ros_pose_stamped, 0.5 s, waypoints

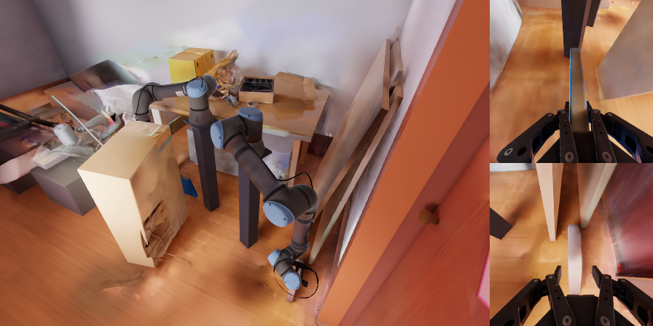R -43 -660 161, 50 20 -85, 39 -92 1, 66. L -130 576 212, 16 -54 -82, -92 -38 7, 35. Camera -721 -981 1541, 53 58 -62, 74 -67 0
right_pose: {position: {x: -0.0433, y: -0.6603, z: 0.1611}, orientation: {x: -0.941, y: -0.192, z: -0.274, w: 0.048}}
right_gripper: {position: 0.0660}
left_pose: {position: {x: -0.1301, y: 0.5757, z: 0.2121}, orientation: {x: 0.799, y: -0.523, z: 0.227, w: 0.191}}
left_gripper: {position: 0.0352}

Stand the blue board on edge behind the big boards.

right_pose: {position: {x: -0.0433, y: -0.6602, z: 0.1612}, orientation: {x: -0.941, y: -0.192, z: -0.274, w: 0.048}}
right_gripper: {position: 0.0652}
left_pose: {position: {x: -0.1324, y: 0.5816, z: 0.2353}, orientation: {x: 0.800, y: -0.523, z: 0.225, w: 0.190}}
left_gripper: {position: 0.0000}
